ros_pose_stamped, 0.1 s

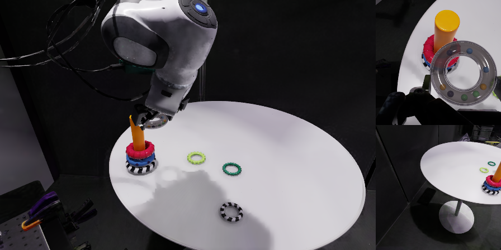R 479 -29 207, 10 57 -82, 99 -14 3, 82. Camera 178 -483 491, 60 64 -48, 73 -69 -1
pose: {position: {x: 0.4791, y: -0.0288, z: 0.2072}, orientation: {x: -0.717, y: -0.628, z: -0.237, w: 0.189}}
gripper: {position: 0.0819}

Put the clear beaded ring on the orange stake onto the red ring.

pose: {position: {x: 0.4705, y: 0.0178, z: 0.2264}, orientation: {x: -0.711, y: -0.639, z: -0.218, w: 0.197}}
gripper: {position: 0.0641}
